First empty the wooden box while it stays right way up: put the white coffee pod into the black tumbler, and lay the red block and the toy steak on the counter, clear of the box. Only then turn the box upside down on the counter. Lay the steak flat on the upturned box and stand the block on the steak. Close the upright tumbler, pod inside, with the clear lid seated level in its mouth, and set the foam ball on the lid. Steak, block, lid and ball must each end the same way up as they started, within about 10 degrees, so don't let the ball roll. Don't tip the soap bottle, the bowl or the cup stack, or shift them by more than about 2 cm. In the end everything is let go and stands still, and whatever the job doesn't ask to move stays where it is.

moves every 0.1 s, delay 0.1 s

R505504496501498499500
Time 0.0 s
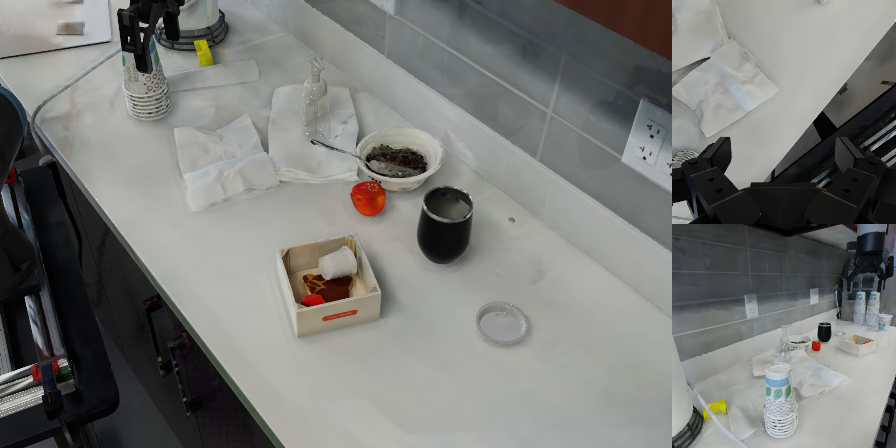C544 R437648494499600500471500404085

R510508491501496498500
R523519479502491496500
R532527470503487495500
R542536460505482494500
R545540456505480493500
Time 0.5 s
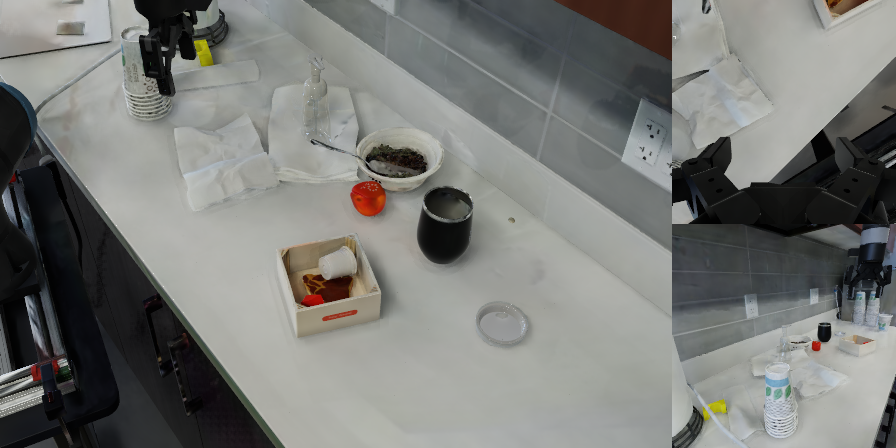C544 R448656485505600504486505401085

R548542454505479492500
R548543454505480492500
R548542455506480492500
R547543454506480493500
R547543455506480492500
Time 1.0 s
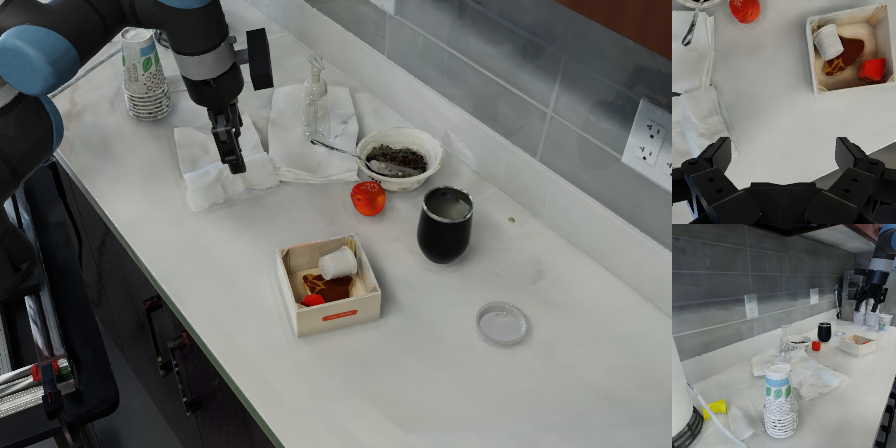C544 R470674464516597516519513403085

R547543455505480493500
R544539458505481492500
R541535461504482493500
R529525472504487495500
R520518481502492497500
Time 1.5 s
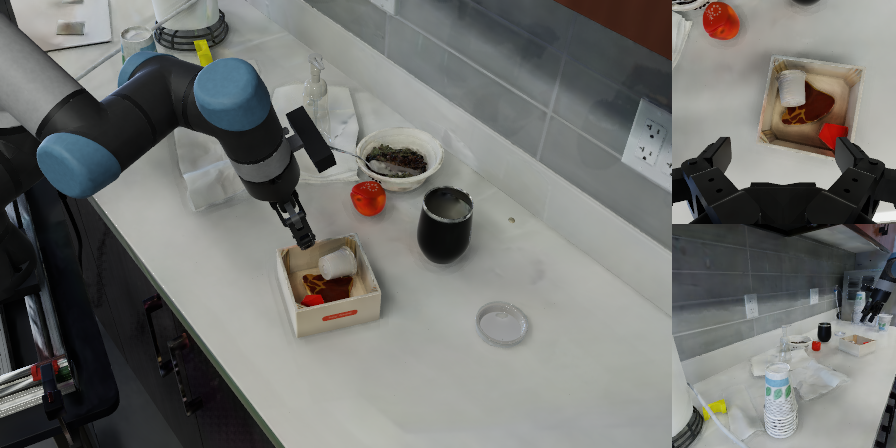C544 R489690446521594528548515413085

R508508491501497499500
R503504496
hold
hold
hold
R500506502503500499460
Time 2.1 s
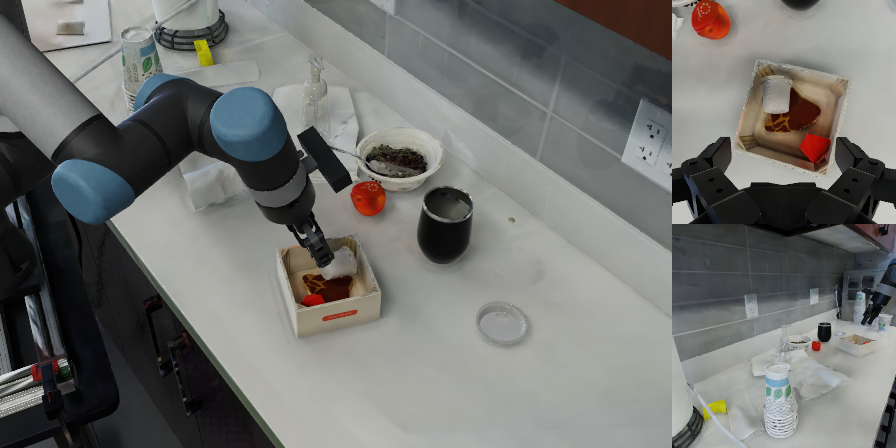C544 R491692443521593529550515415085

R501511504506501497460
R504525508513502492460
R506535512519503488476
R510543517518502488490
R512543520514501491500
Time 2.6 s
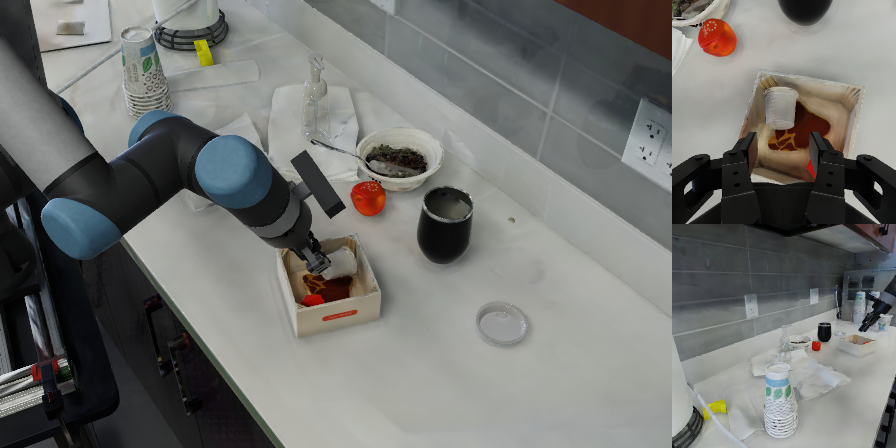C544 R493701446532585543550523417044

R512537520506500496500
R509530518503500499500
R506520514
R504516511
R501509507
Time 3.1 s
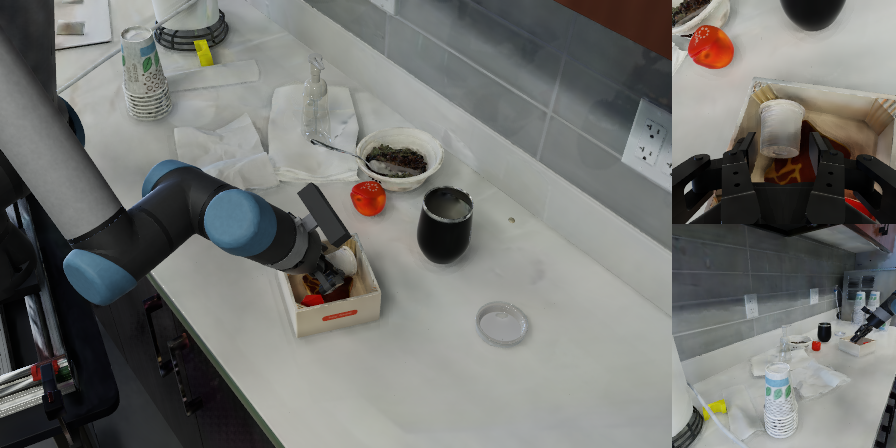C544 R498714453537579549551527419044

R500505505
R499501503
R499501503
R499501502
R499501502
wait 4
R499500500500500500460
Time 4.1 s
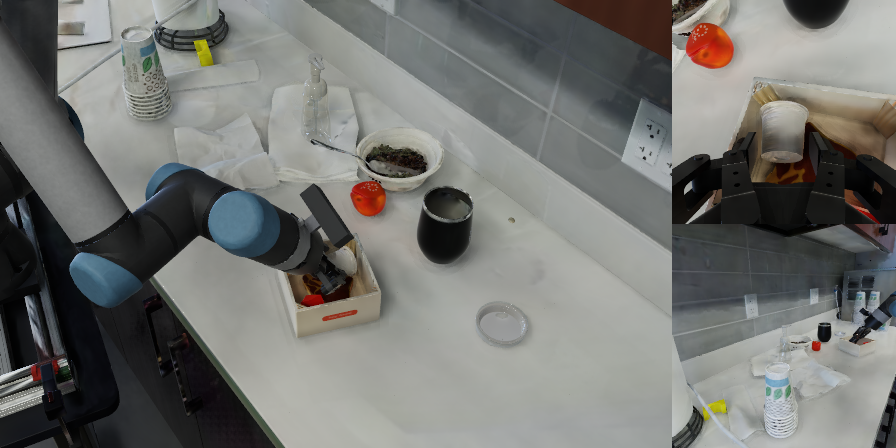C544 R499716454536579550551528419044

R499500500500500500460
R500499500500500500460
R500499500500500500472
R500492499500500500471
R499486497500500500471
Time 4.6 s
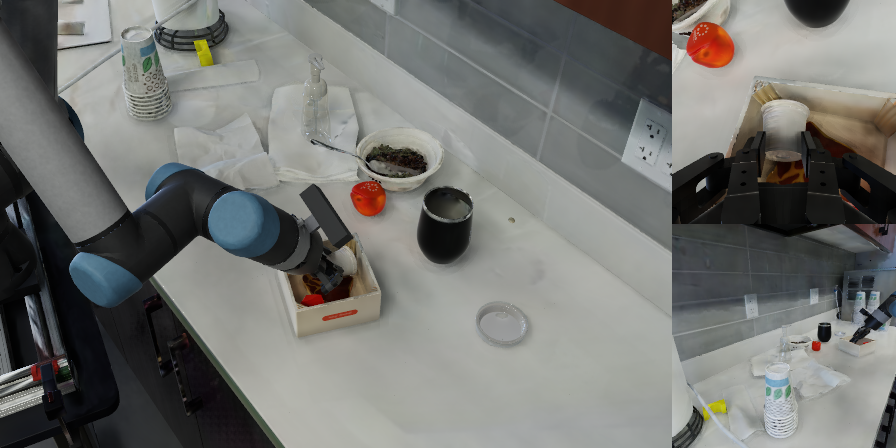C544 R498716455536579550551528419029

R499469495
R499458493
R506449494496499501490
R512449497493497503490
R528453506485492507490
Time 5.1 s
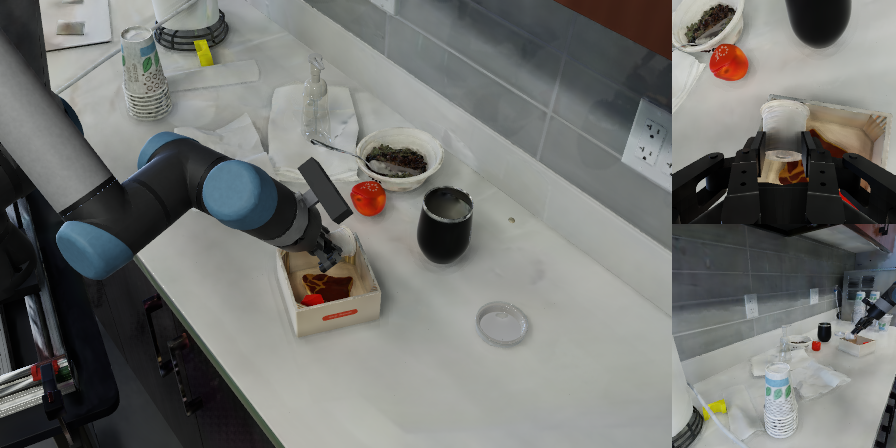C544 R498701453534580549552527419029

R540456514480489511490
R553461521474486514490
R556464523473485515490
R558467525472484515490
R557467525473485515490
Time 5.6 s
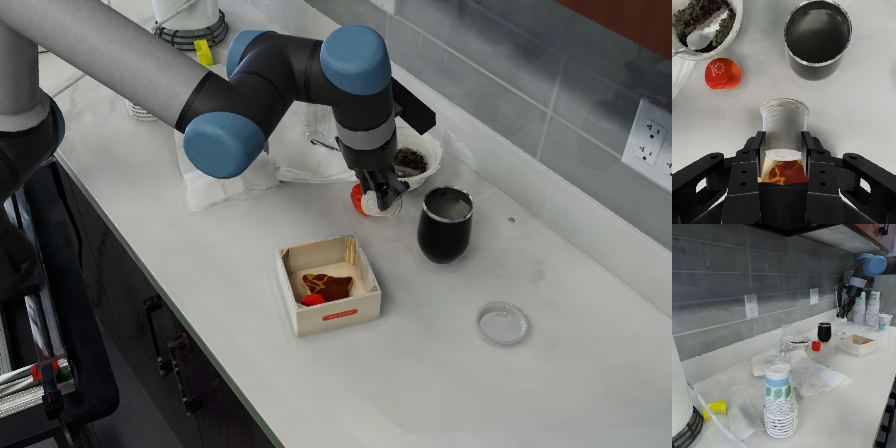C544 R518683460510597522563511423029

R550476522476487514490
R543484518479489512490
R530504513486492508490
R522515509490494505490
R510522505496497503490
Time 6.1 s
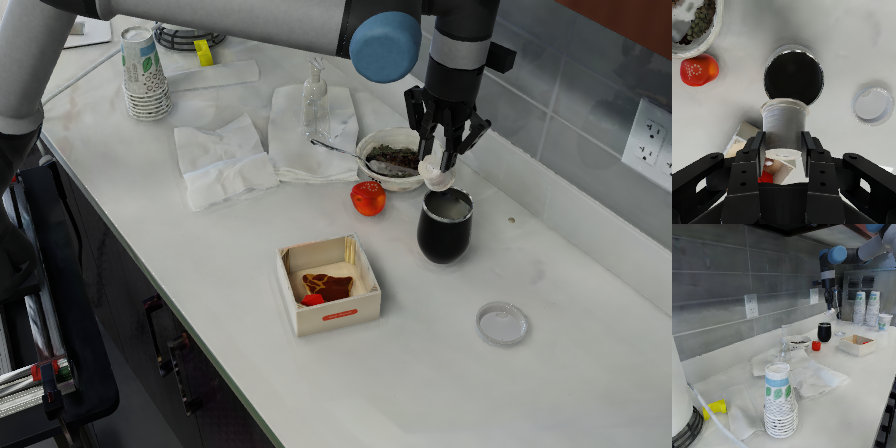C544 R537676468490599490575501434029

R506519502498499502490
R501511501
R501506500
hold
hold
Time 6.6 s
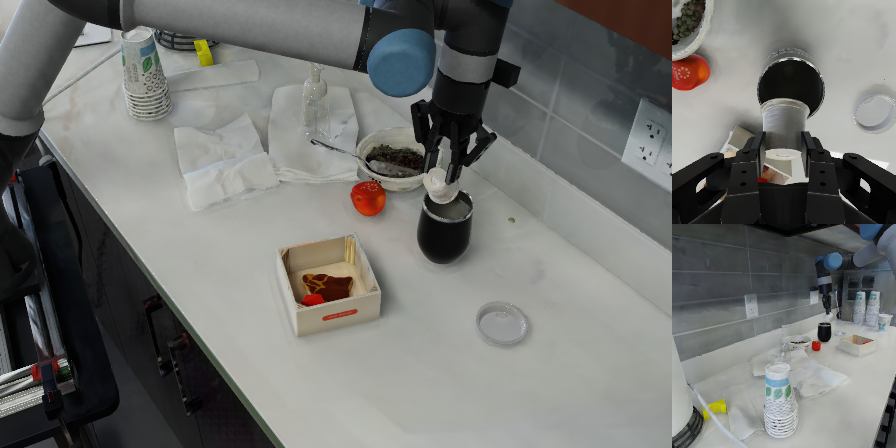C544 R539682469488598487576501435029

R505503503
R509506505
R513516507
R513524507
R509533505
R505536503
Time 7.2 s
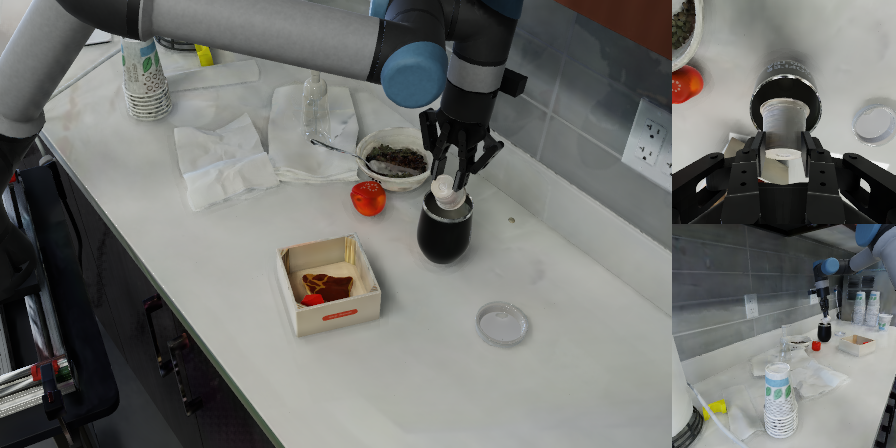C544 R544690471488598487576501435029

R501531501
R501524501
R500517500
R500515500
R499509501
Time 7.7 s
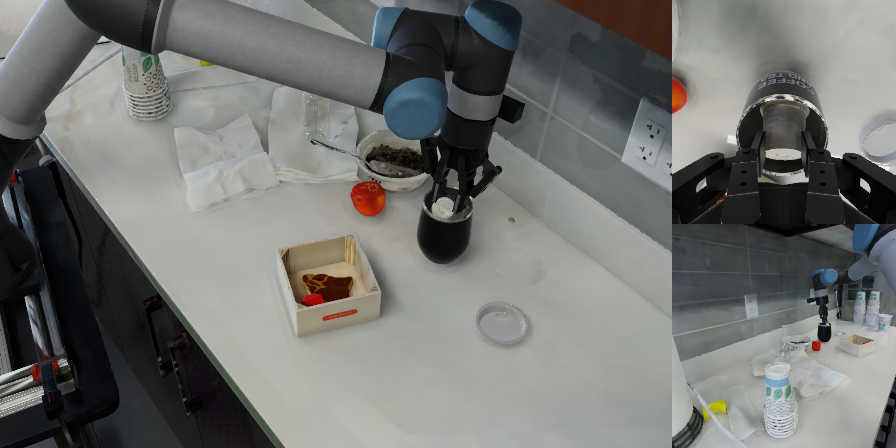C544 R544700471488598487576500435029

R499504501
hold
hold
hold
R500501500500500500514
R500501500500500500510
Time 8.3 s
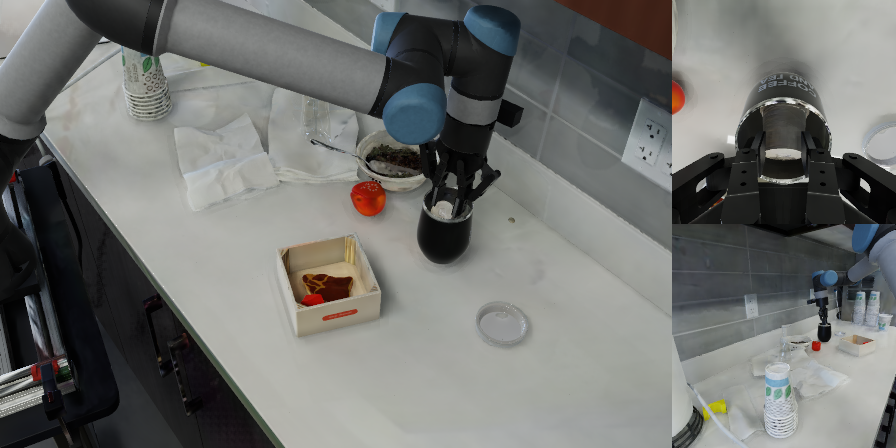C544 R544701471488598487576501435029

R500501500500500500510
hold
R500493500
R500485500
R495472497498498500500
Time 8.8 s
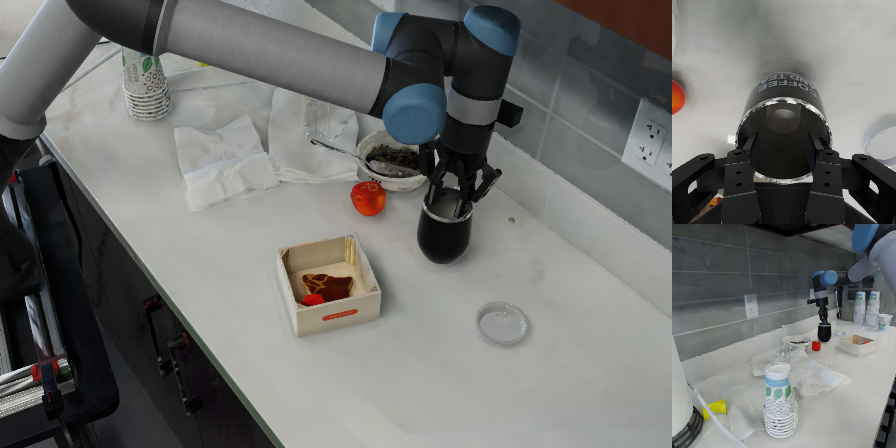C544 R544700471488598487576501435039

R491464495497497501500
R477472488494493503514
R467486483491490505514
R450505475487485507513
R442513471485483509500
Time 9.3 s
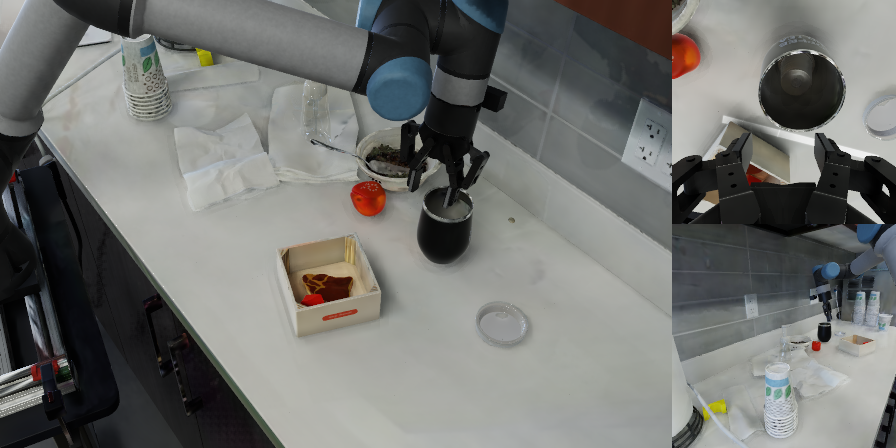C544 R534692467484596478582500442052

R434520468483481510500
R435520468483481510500
R439520470484482509500
R445518472486483508500
R461512480489488506500
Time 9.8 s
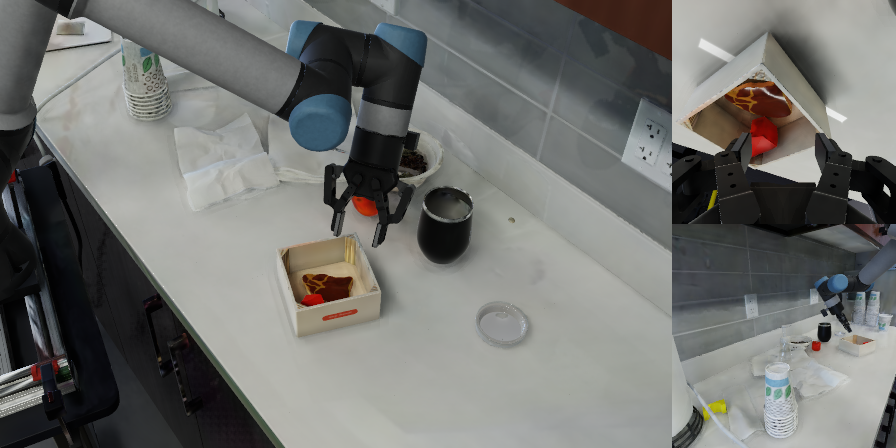C544 R506703453479584450594504467053

R474506487493492504500
R490500495497497501500
R496498498
R501496500
R501497500
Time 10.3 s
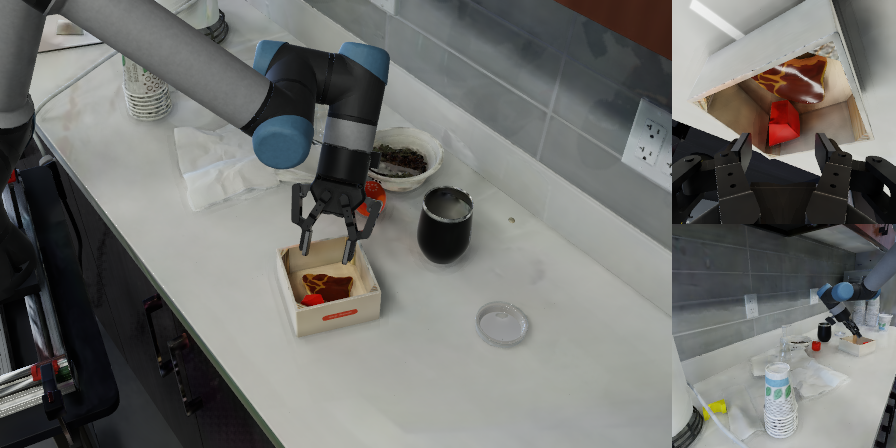C544 R496706449480579442597506476053

R501497500
R501497500
R501497500
hold
hold
hold
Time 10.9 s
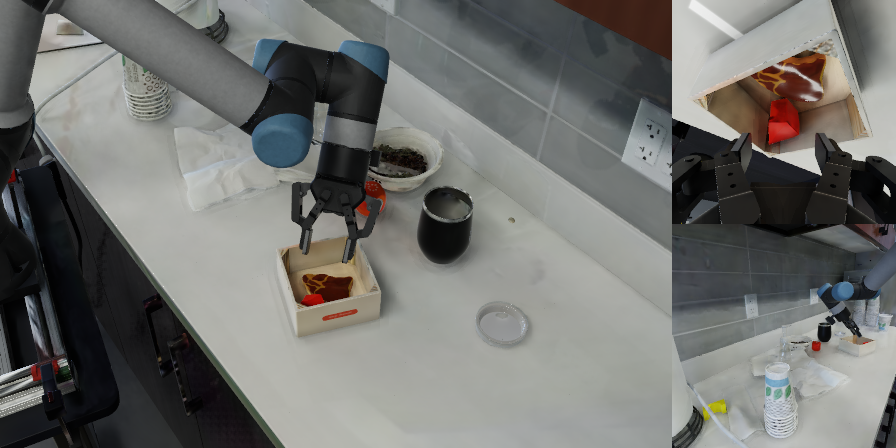C544 R496705449481579441597506476053

hold
R500504497500500500489
R498509493500500500489
R495521485500500500490
R493530478
R492533476
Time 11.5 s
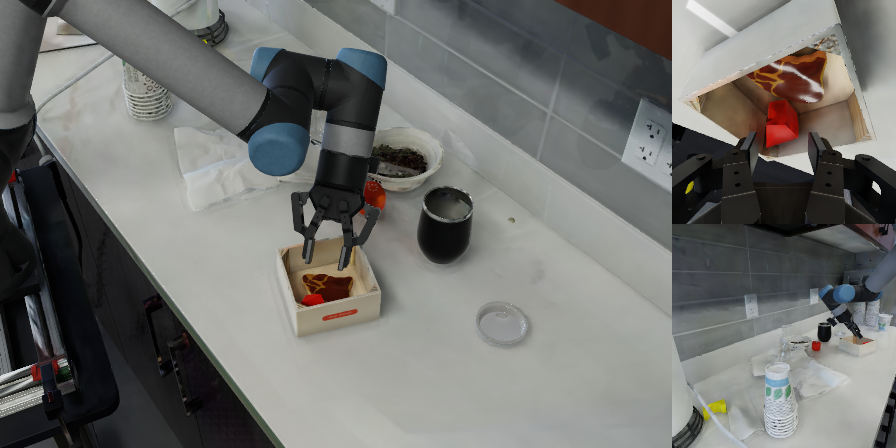C544 R496709446482579441597505476042

R493530478
R493523484
R494518488
R496510494
R497507496
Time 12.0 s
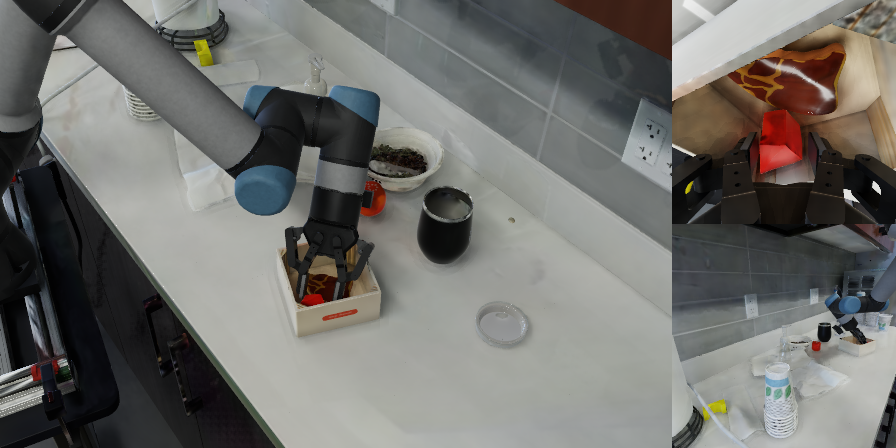C544 R494719439482579441597505476042

R498504498
R498504498
R498504498
R498504498
R499503499
hold
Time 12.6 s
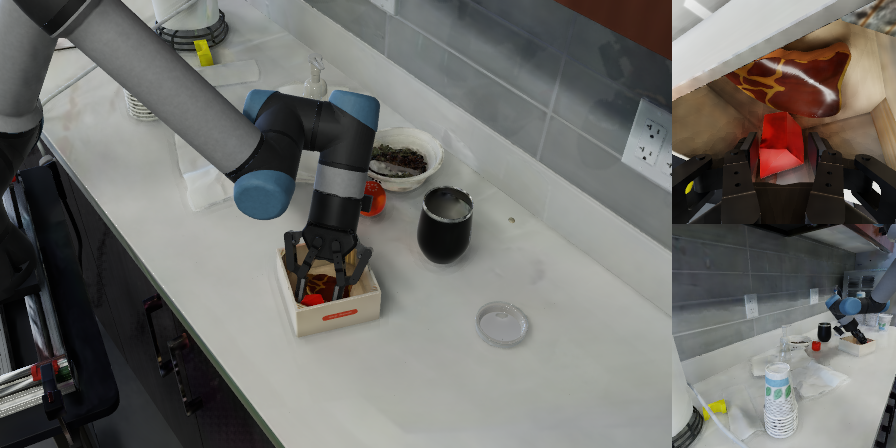C544 R493720438481579441597505476042

hold
hold
hold
R500500500500500500460
R500499500500500500460
R500499500500500500460
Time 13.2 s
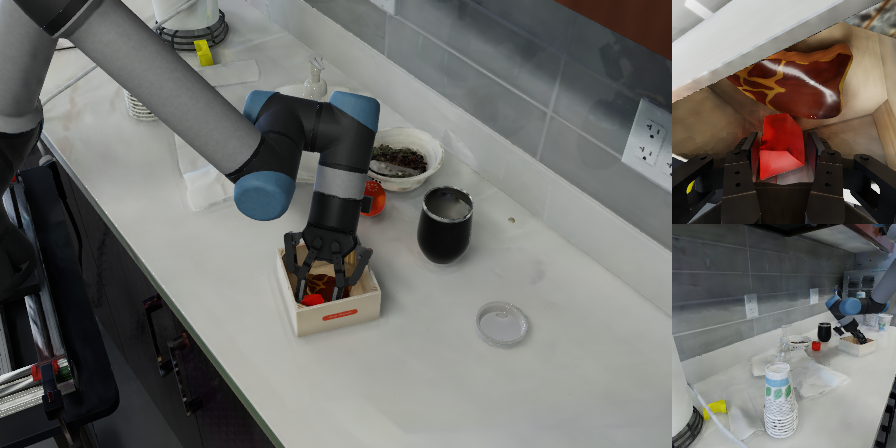C544 R493720438481579441597505476031

R500499500500500500469
R500491501500500500469
R501484502500500500469
R503466505
R505454507
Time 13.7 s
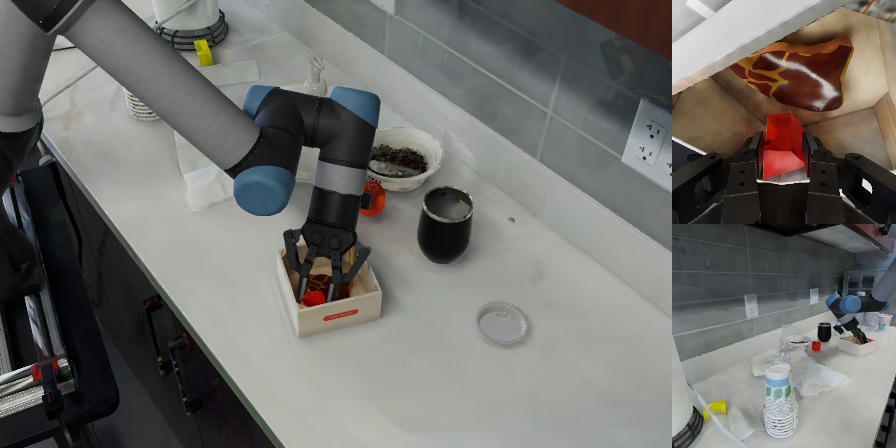C544 R493717439480579441597506476031

R515450506500504499490
R524456503500508499490
R543474496500516499490
R554488490500521499490
R568503484500527499490
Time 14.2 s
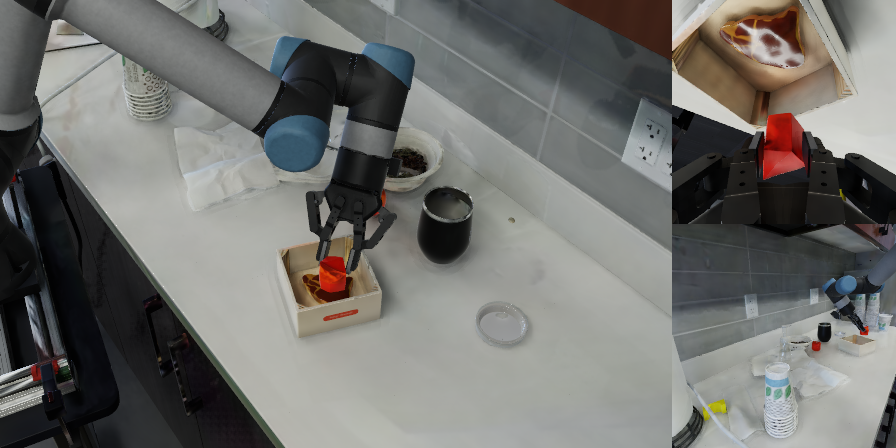C544 R503700439473579444593506464031

R572506482500528500490
R571511482500528500490
R566513483500526500490
R549527488500520499490
R535538491500514500490
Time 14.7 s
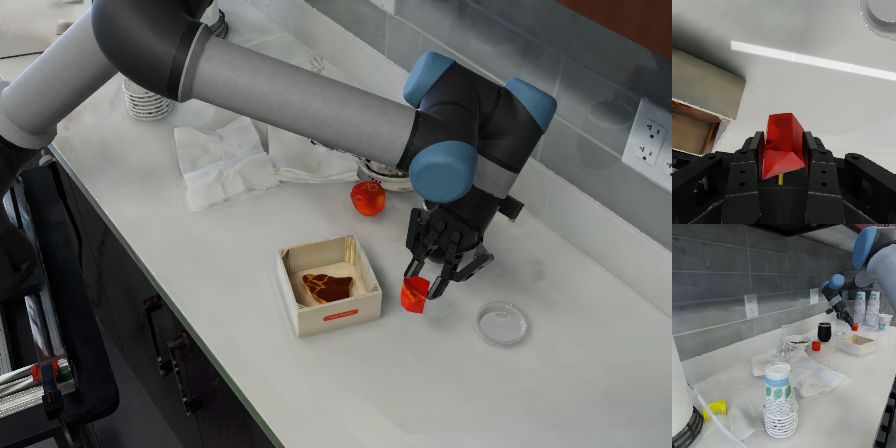C544 R533704431453579460570506429031

R516541496500507500490
R508536498500503500490
R501525500
R501518500
R500508500
